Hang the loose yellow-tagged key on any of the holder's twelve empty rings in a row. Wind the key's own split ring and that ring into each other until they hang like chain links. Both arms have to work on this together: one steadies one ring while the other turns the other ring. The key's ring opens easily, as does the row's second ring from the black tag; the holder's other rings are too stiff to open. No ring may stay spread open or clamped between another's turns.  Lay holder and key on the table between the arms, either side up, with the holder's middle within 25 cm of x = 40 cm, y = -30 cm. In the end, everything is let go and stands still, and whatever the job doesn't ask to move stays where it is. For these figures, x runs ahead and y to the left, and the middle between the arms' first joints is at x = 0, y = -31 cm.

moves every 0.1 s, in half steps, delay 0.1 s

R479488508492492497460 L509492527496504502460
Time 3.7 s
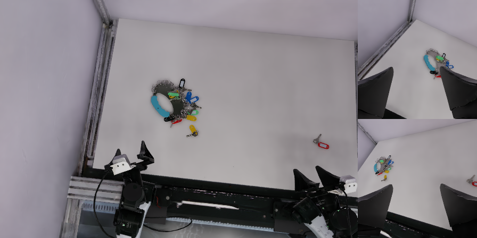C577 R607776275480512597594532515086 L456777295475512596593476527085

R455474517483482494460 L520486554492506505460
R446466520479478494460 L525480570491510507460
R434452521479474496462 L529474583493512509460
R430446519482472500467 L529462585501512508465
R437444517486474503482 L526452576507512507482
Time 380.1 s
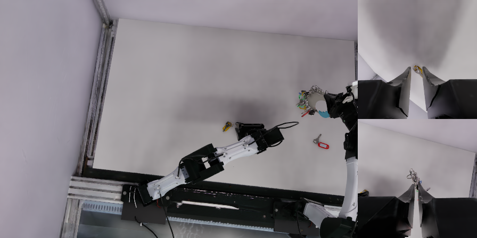C577 R627766338477537590597500525002 L560838324497583556498556417018

hold
hold
hold
hold
hold
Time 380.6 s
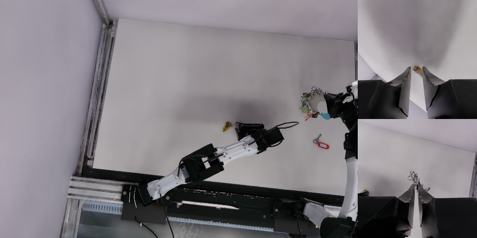C577 R627766338477537590597500525002 L560838324497583556498556417018

hold
hold
hold
hold
hold
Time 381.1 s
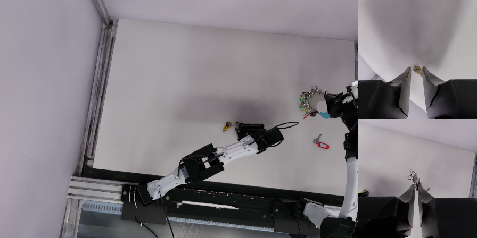C577 R627766338477537590597500525002 L560838324497583556498556417018

hold
hold
hold
hold
hold
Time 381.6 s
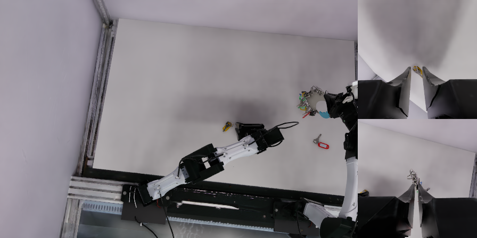C577 R627766338477537590597500525002 L560838324497583556498556417018

hold
hold
hold
hold
hold
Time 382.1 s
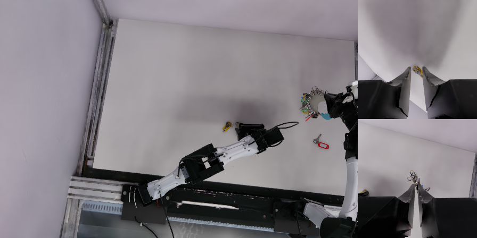C577 R627766338477537590597500525002 L560838324497583556498556417018

hold
hold
hold
hold
hold
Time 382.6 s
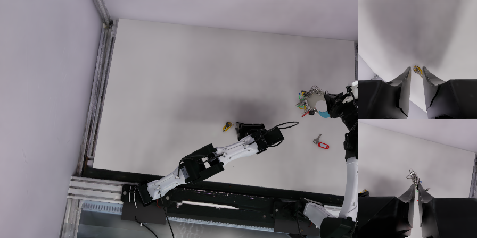C577 R627766338477537590597500525002 L560838324497583556498556417018

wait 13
L496502500
L492502503
L488504503
L486506503
L482508504
L478510504
L477508506
L477502510
L479496512
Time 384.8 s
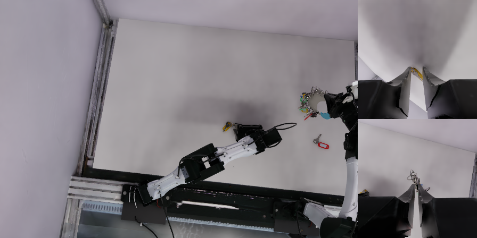C577 R627766338477537590597500525002 L558841324496583555496555417018

L500500500500500500500
hold
hold
hold
L494502499
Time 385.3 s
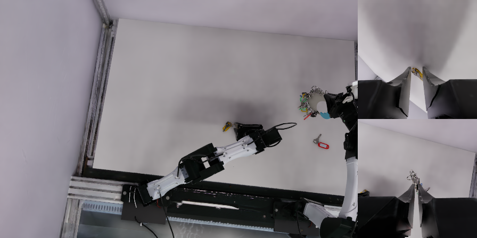C577 R627766338477537590597500525002 L559840324497583556496556417018

L496502500
L498502500
hold
hold
hold
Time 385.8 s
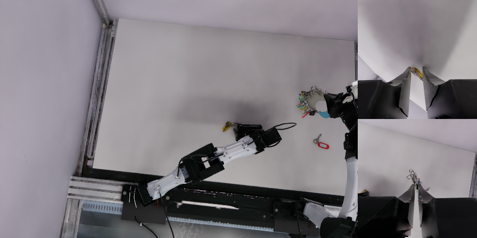C577 R627766338477537590597500525002 L558840324496583556495555417018

hold
hold
hold
hold
hold
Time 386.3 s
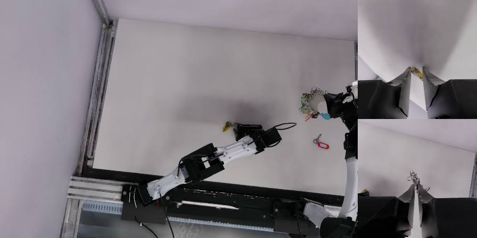C577 R627766338477537590597500525002 L558840324496583556495555417018

hold
hold
hold
hold
hold
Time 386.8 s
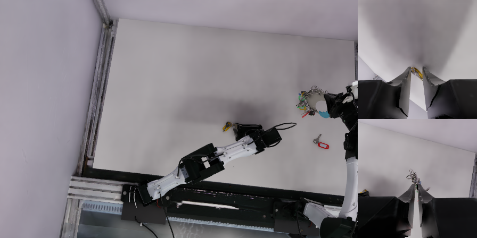C577 R627766338477537590597500525002 L558840324496583556496555417018

hold
hold
hold
hold
hold
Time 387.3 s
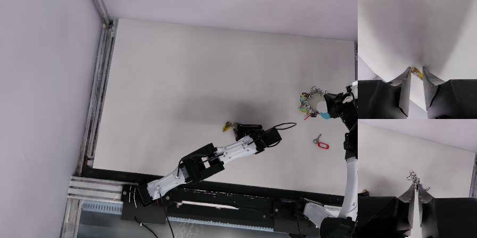C577 R627766338477537590597500525002 L558840324496583556496555417018

hold
hold
hold
hold
hold
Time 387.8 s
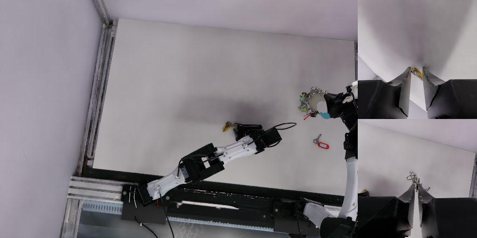C577 R627766338477537590597500525002 L558840324496583556496555417018

hold
hold
hold
hold
hold
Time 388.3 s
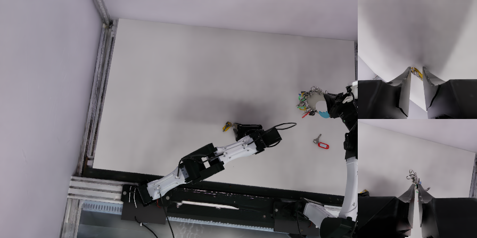C577 R627766338477537590597500525002 L558840324496583556496555417018

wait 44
L498498500
L496496502
L494494505
L491492507
L487492507
L483492510
L479494508
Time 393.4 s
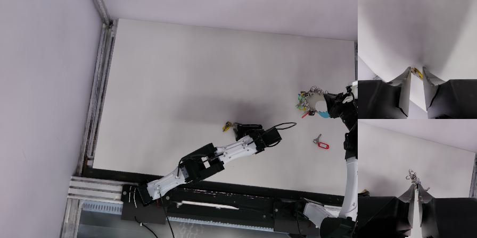C577 R627766338477537590597500525002 L558840325496583556497556417018

L477494506
L476494504
L478494502
L478494502
L478494502
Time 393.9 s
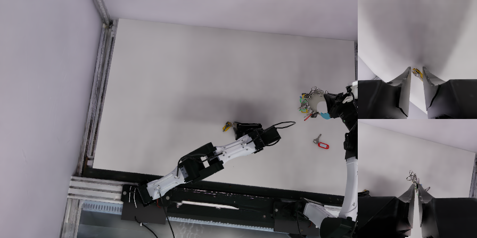C577 R627766338477537590597500525002 L558840325497583556497556417018

L478494500
L480494500
L488494501
L496494498
L502494498
